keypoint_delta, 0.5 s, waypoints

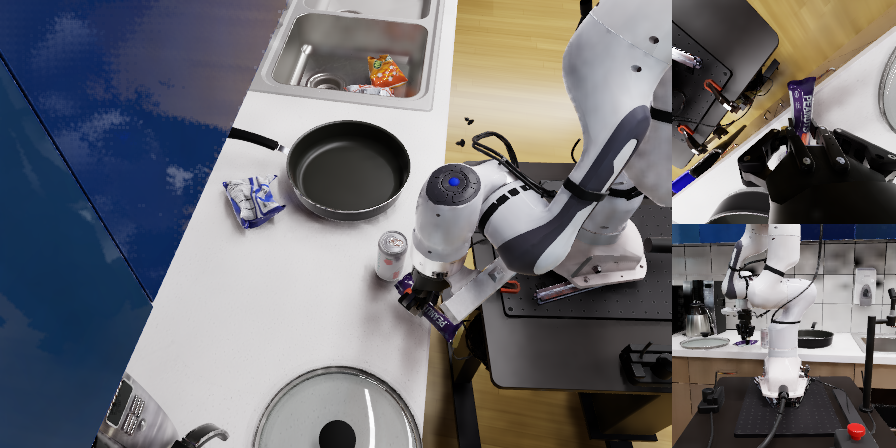R 165 852 447, 4 100 1, -76 3 -65, 32. Camera 898, 0 80 60, 100 0 0

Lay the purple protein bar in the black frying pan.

R488377540466503481516499521
